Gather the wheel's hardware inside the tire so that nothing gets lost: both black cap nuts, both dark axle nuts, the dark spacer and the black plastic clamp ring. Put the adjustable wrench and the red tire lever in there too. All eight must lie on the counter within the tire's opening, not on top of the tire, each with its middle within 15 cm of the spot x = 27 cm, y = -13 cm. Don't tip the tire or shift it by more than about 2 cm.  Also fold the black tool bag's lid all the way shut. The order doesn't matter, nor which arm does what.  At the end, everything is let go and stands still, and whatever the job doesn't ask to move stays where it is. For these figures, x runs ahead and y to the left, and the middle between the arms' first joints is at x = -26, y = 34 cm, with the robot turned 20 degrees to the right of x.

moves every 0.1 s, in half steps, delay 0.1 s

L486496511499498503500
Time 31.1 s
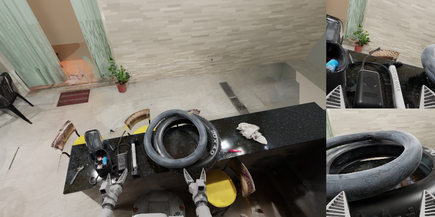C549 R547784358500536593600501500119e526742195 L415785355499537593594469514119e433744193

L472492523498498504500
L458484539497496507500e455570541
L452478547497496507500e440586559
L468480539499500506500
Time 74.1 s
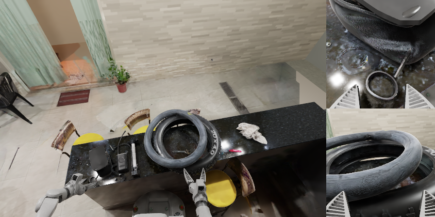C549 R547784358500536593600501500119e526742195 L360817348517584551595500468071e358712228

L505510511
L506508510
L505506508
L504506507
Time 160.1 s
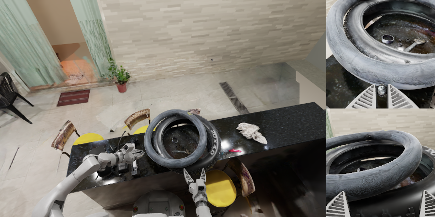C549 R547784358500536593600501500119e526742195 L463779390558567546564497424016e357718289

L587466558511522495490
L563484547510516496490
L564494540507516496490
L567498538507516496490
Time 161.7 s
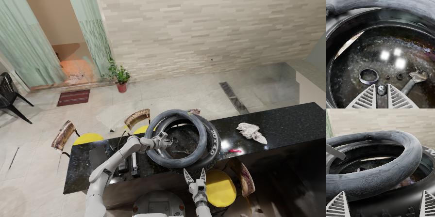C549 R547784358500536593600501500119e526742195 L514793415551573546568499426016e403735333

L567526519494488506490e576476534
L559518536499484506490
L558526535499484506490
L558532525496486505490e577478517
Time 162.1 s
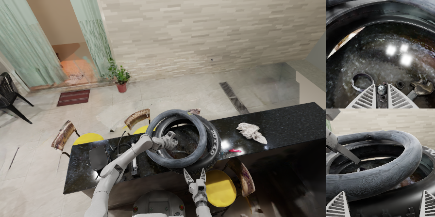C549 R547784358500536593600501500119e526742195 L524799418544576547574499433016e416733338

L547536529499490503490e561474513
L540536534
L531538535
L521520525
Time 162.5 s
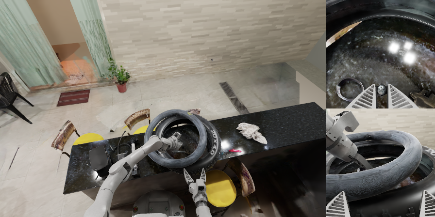C549 R547784358500536593600501500119e526742195 L532809423541578548576500436016e427730340

L516516521
L511520521
L510522520
L509516518
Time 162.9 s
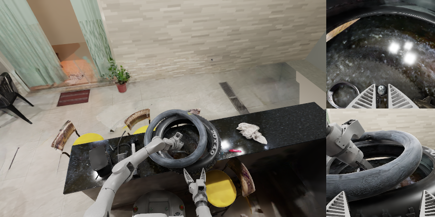C549 R547784358500536593600501500119e526742195 L534814425541578548577499436016e432729340

L508510516
L505506516
L504504514
L505504511
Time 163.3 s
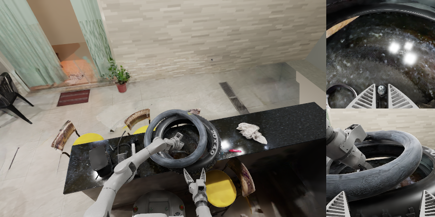C549 R547784358500536593600501500119e526742195 L535817427541577548577499436016e435728340

L505504511
L503506512
L503504512
L502498511502500499514
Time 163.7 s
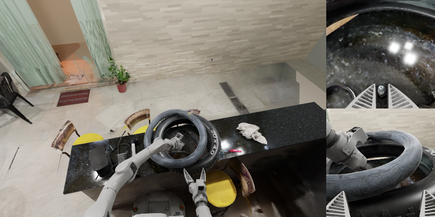C549 R547784358500536593600501500119e526742195 L536819427541577548577499436016e436728340

L501494509503500501510
L498494508503500501509
L498496508
L496496509
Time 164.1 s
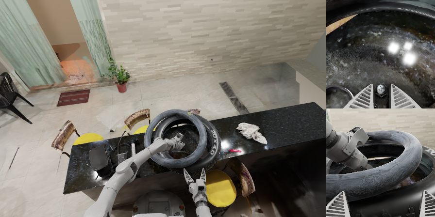C549 R547784358500536593600501500119e526742195 L536818427541577548576499436024e436728340

L500496507
L500498504
hold
hold
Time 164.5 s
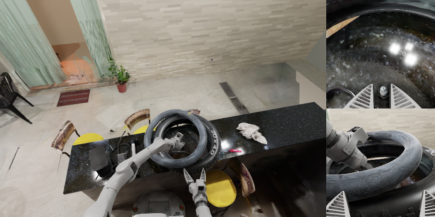C549 R547784358500536593600501500119e526742195 L536817428541577549577500436024e434728340

hold
L493480493
L489462486
L473444472
L465434463
L446426456500500500500
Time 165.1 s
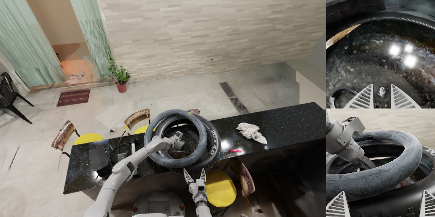C549 R547784358500536593600501500119e526742195 L533806425542576550577500436024e427730339

L434426452503498498500
L419442452507496496500
L413454449507496496500
L419470454505498497500
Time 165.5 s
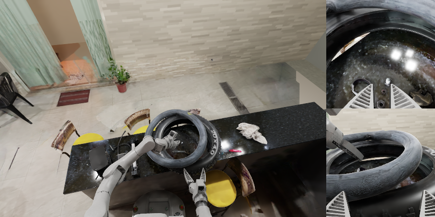C549 R547784358500536593600501500119e526742195 L519790417543572554579500438024e412736336

L429476462505498497500e415504471
L439482468505498497500e419488478
L432472479508496497500
L430470476507496496500
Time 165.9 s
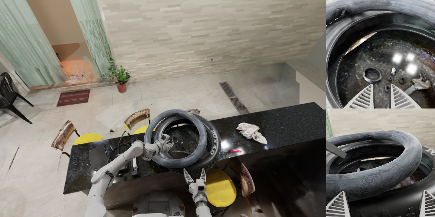C549 R547784358500536593600501500119e526742195 L506783410545568558579500439024e395738328

L435478473505496497500
L435484473503496498500e426478462
L434484471504496495500e422470455
L431478480507496496500
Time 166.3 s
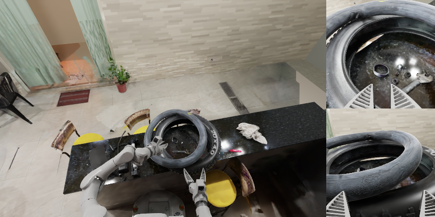C549 R547784358500536593600501500119e526742195 L495779405545564562581500441024e383737321

L430486476503496498505
L429494474499494498505
L433496474499494498500
L432500475498492501500
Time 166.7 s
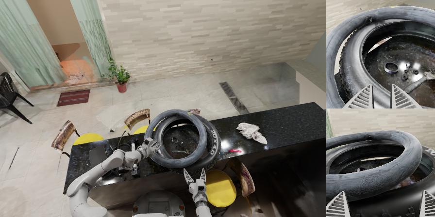C549 R547784358500536593600501500119e526742195 L480775401544562565583500444027e370731311

L429504474495490503500
L429504479495490503500e458452456
L427504482495490503500e457446451
L423506483495488503500
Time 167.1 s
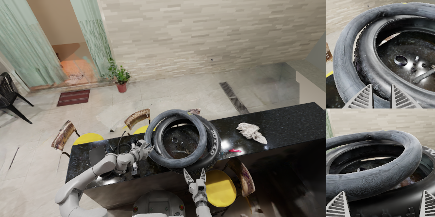C549 R547784358500536593600501500119e526742195 L467775398538564566587500450027e362725301

L428508484497488502500
L432516475494490502500
L430520469492490503500
L432522467493488504500
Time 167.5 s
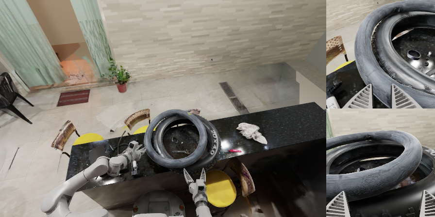C549 R547784358500536593600501500119e526742195 L455775395533566568590500456027e357716291

L436526460495486503500
L438528454494486502500
L441534452494486502500e495460429
L445548440492484503500e494538428
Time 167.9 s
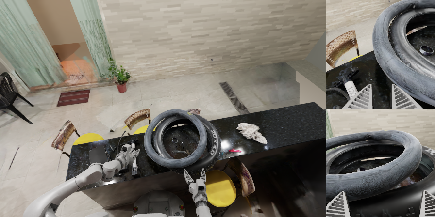C549 R547784358500536593600501500119e526742195 L443774391526565571593501464027e355708279

L445568421488482500500e492606420
L442574416488480500500e495618413
L447574413487480499500e501600409
L460558419492482498500
